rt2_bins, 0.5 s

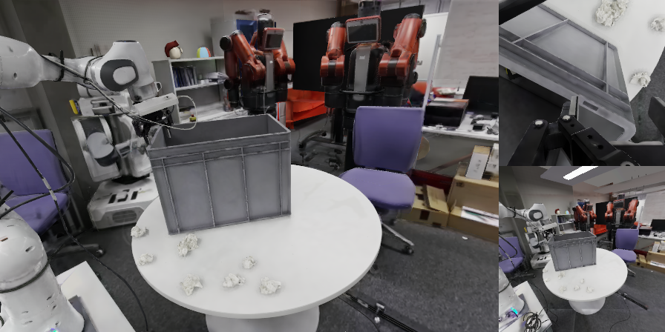R 493 136 469, 16 10 -98, -98 15 -15, 74. Camera 63 -768 745, 64 65 -40, 69 -72 -7

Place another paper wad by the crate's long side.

0 107 105 94 136 133 90 41
